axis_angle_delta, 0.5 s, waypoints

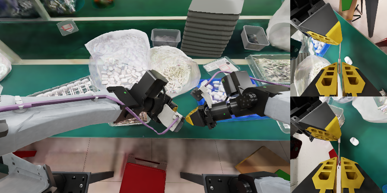R 221 -158 92, 1 76 -65, 64 -50 -58, 4. L 249 -103 92, 10 -73 -68, -64 47 -61, 5. Camera 61 -5 546, 48 2 -88, 1 -100 -2

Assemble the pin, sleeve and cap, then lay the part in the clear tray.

right position: 0.8 0.8 0.4; rotation: -0.53 0.40 0.74 2.4; gripper: 0.0
left position: -0.2 -0.1 0.0; rotation: 0.25 0.49 -0.83 0.5; gripper: 0.0
